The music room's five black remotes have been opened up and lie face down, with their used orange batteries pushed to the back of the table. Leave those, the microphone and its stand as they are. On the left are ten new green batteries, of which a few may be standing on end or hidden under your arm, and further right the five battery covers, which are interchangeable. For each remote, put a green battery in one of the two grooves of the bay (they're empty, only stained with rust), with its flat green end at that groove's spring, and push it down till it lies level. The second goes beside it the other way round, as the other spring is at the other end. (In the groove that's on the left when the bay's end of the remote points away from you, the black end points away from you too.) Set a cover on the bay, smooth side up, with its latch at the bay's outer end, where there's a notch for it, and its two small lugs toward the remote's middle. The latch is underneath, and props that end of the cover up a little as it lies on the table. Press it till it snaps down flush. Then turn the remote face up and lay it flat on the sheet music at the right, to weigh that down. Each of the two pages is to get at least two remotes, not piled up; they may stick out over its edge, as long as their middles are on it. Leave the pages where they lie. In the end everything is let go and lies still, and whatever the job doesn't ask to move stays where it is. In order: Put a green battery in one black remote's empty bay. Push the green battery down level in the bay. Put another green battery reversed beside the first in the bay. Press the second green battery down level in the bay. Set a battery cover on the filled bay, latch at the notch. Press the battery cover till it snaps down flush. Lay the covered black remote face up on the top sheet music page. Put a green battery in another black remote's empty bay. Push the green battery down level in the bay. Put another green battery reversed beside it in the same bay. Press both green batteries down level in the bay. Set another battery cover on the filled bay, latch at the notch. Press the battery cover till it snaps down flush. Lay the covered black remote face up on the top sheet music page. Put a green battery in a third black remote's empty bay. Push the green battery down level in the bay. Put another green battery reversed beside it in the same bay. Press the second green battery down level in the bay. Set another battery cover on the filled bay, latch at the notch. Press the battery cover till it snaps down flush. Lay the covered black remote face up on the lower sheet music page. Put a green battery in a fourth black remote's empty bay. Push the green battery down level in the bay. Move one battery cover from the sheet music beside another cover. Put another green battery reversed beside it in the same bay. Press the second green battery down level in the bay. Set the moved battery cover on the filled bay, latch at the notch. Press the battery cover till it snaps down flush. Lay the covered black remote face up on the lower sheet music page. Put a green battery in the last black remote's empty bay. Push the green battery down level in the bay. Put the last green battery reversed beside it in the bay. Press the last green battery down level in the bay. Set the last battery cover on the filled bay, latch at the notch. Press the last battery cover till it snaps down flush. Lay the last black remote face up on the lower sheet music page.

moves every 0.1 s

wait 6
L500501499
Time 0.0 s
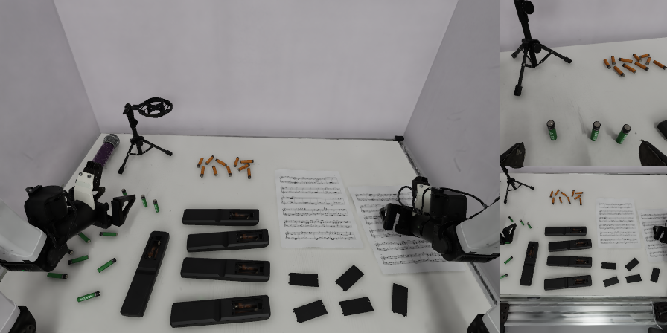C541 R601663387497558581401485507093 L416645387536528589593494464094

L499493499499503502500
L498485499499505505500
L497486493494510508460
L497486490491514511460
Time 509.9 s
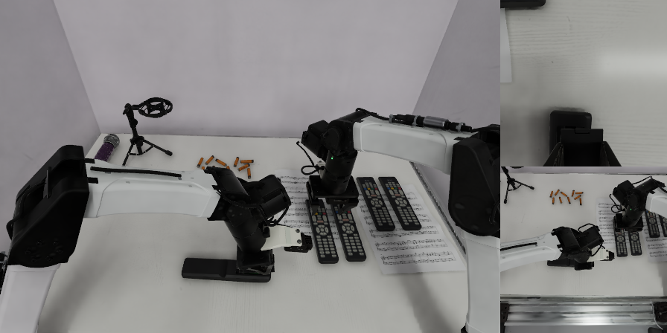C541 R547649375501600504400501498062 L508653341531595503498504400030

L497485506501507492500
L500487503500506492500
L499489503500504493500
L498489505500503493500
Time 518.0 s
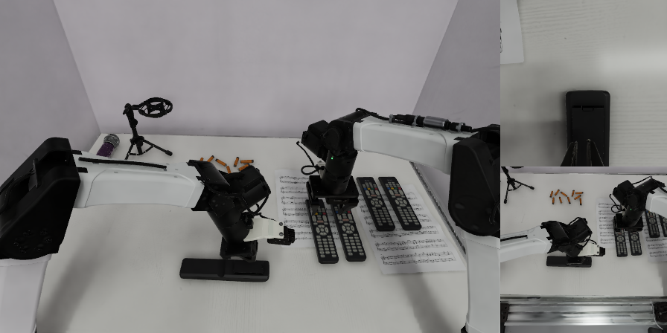C541 R547649375501600504400501498062 L501655346532595501493503400010

L495530496496500506500
L495528496496500506500
L495526496496500506500
L495528496496500506500
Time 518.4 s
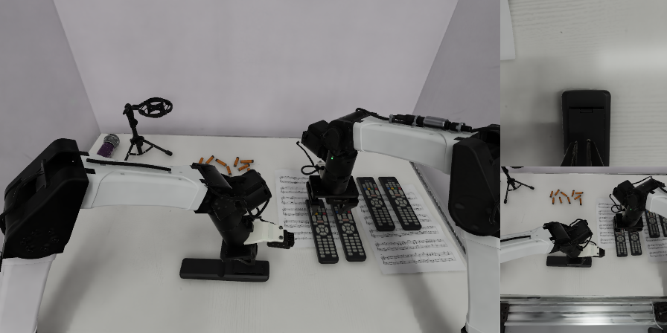C541 R547649375501600504400501498062 L501657346530595500493502400010

L496526496496500506500
L496523496497500505500
L496520497497500504500
L497518497497500504500
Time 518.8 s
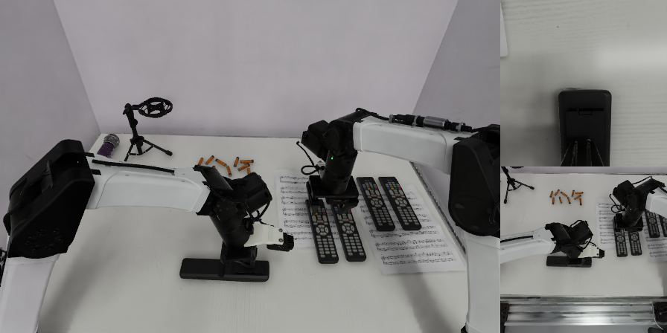C541 R547649375501600504400501498062 L500659346529596499493501400010

L497518497497500504500
L497518497497500504500
L497516497498500503500
L498511497
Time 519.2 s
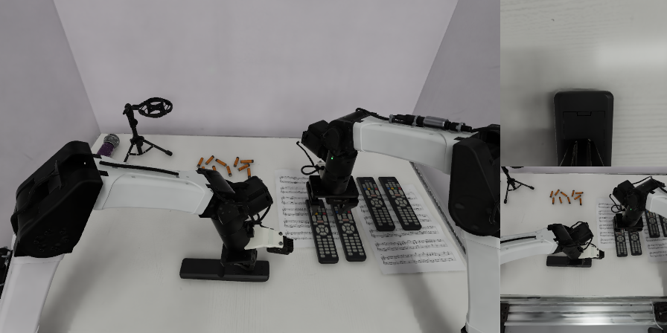C541 R547649375501600504400501498062 L500662346527596498493500400010

L498508497
L498507497
L498507498
L498506498
L498506498
L498506498
L498506498
L498506498
L498506498
L498506498
L498506498
L500493499500500499500
L502481500502500496500
L504471501504500494500
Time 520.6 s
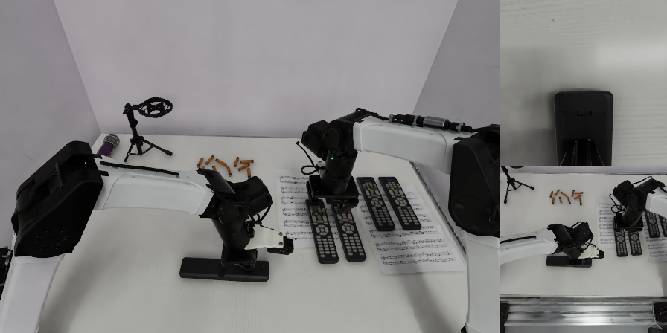C541 R547649375501600504400501498062 L500662346527596498493500400010

L505462502505500491500
L501465502505500490540
L498469503505500489540
L495474503504500488540
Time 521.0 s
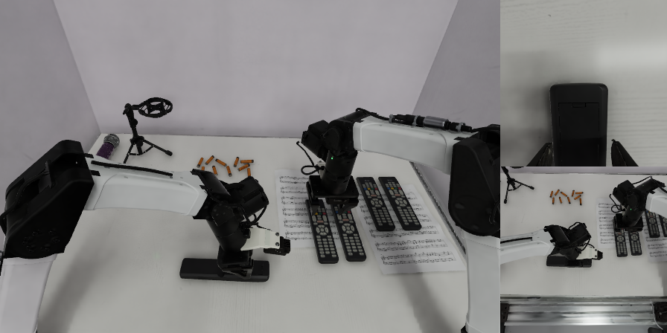C541 R547649375501600504400501498062 L498661345529596499494501400052

L494478504504500488519
L498477505503500489513
L505473506504501490500
L511470506504501490500
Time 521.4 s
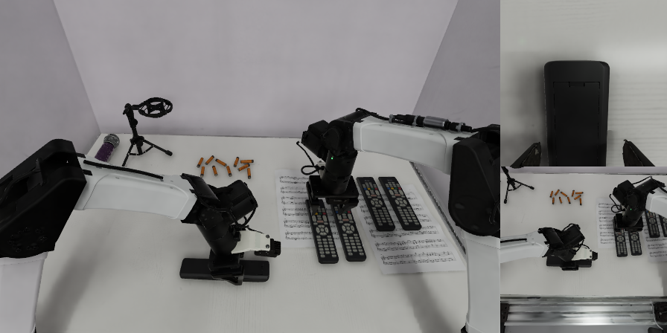C541 R547649375501600504400501498062 L494663345530595499495500400068

L511472505504501491500
L509481504502501493500
L508488503501501495500
L507493502501501496500
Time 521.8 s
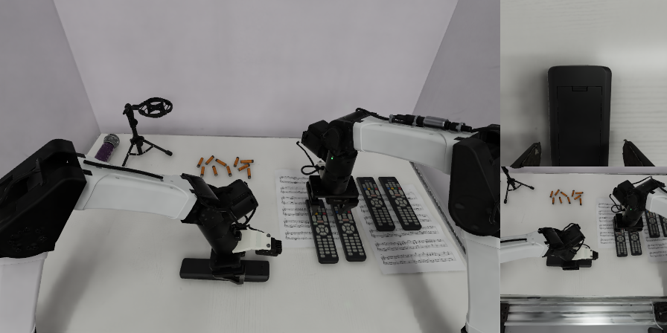C541 R547649375501600504400501498062 L495663345531595499495501400068

L506495502500501496500
L506498502500501497500
L505498502500501497500
L505498502
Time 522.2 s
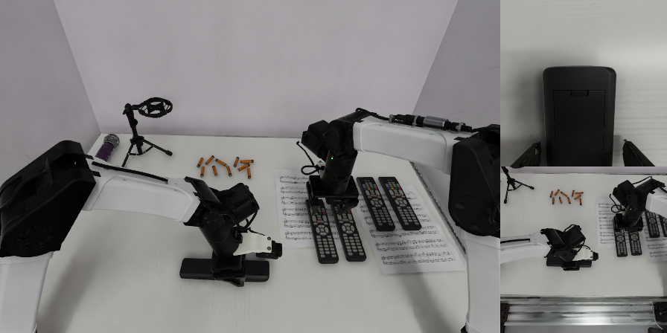C541 R547649375501600504400501498062 L495666345530595499495500400068

L505497502500501497500
L505496502
L505496502500501497500
L504497501
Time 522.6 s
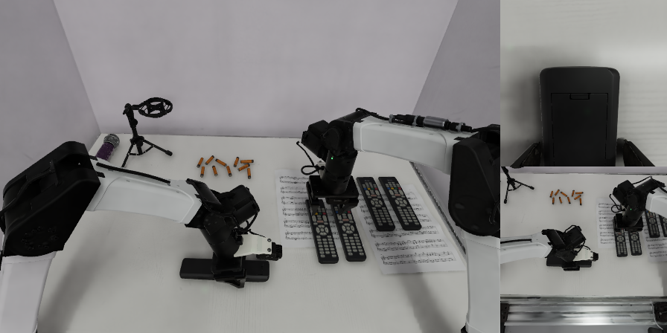C541 R547649375501600504400501498062 L495667345530595498495500400068

L504497501
L503497501
L503497501
L503497501
L503497501
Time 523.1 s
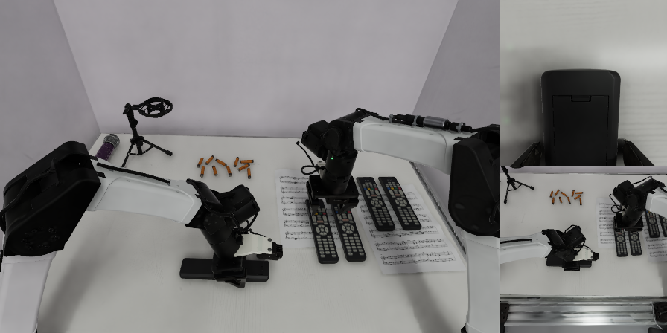C541 R547649375501600504400501498062 L496667345531595498495500400068

L502497500
L501497500
L501497500
L500497500
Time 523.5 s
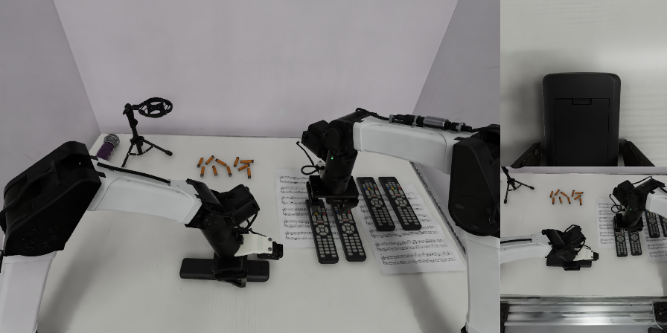C541 R547649375501600504400501498062 L496667345532595498494500400068

L500497500
L500497500
L500497500
L500497500
L500498500
L500497500
L500498500
L500498500500500501468
L500498500500500501468
L500498500500500501480
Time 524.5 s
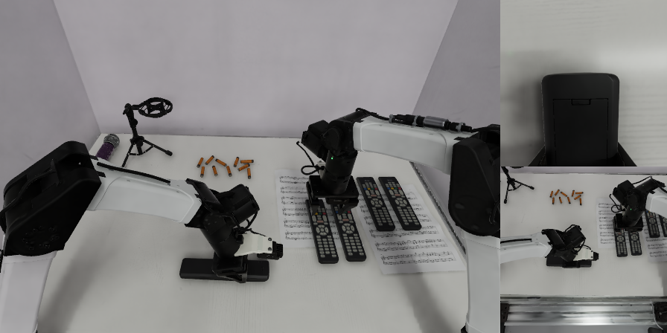C541 R547649375501600504400501498062 L496667346532595498494500400048

L500498500500500501490
L500498500500500501490
L500498500500500500490
L505485503501500498490
L509472505503500496490
L508458505503500496490
L509444505504500494490
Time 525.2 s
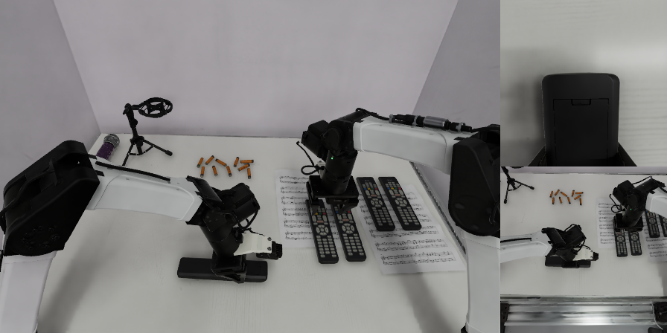C541 R547649375501600504400501498062 L495665345530595496494498400048

L509445506504500493490
L508439505503499493490
L505440504501497495490
L504448503499497496490
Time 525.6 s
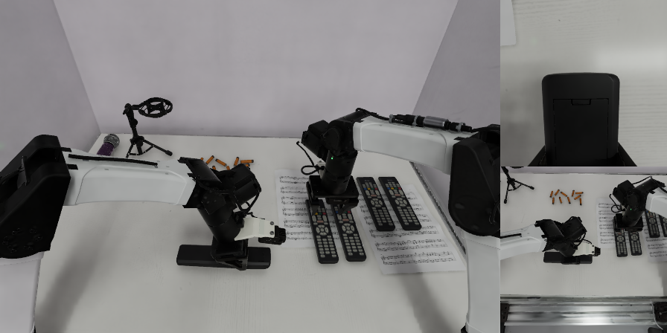C541 R547649375501600504400501498062 L497653346531595497494499400048

L503450505494492498490
L501452507488487500490
L503453511484483499490
L504462513482480498490
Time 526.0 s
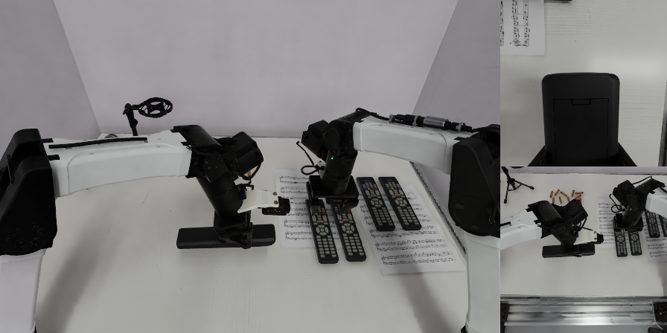C541 R547649375501600504400501498062 L498637350534594494504492400048

L501483510479479499490
L502494507478479499490
L505497508478480496490
L508495510479479494490
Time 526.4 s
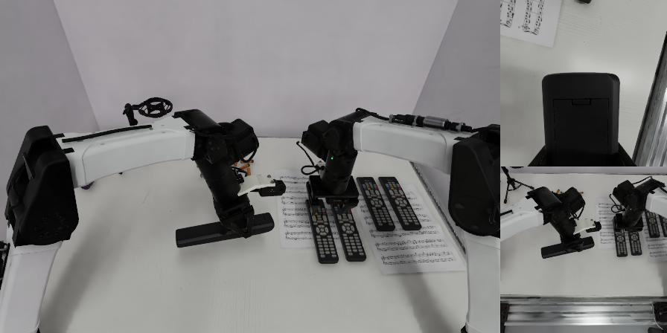C541 R547649375501600504400501498062 L497636353536592483523474406048

L511492513480479492490
L513490514481479490490
L513492514481479490490
L512496513481479489490
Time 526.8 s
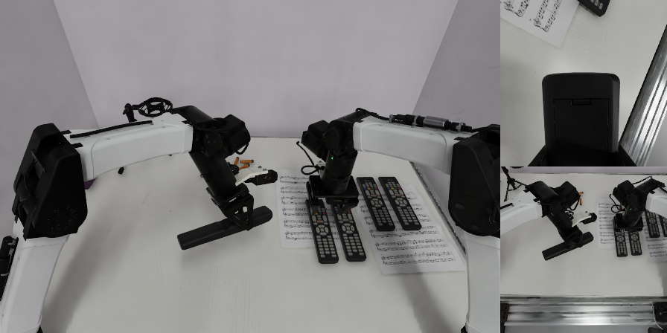C541 R547649375501600504400501498062 L497636357544586475539457419048

L514495515482480488490
L515496517483480486490
R499496499499500502500 L514489516484480484490
R498491499499500504500 L514481516486480482490
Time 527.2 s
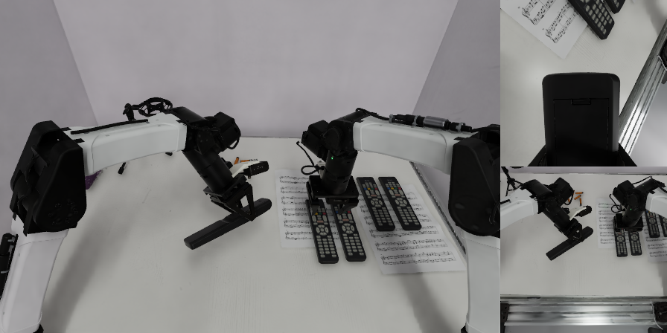C541 R547649375501600504400501498062 L498637362556578472550442436048

R493477499499500511532 L514477517487481481490
R487462498499500517532 L516471519489481479490
R488461500500500516520 L515468515494486481490
R485460502502500521500 L514467516494486481490
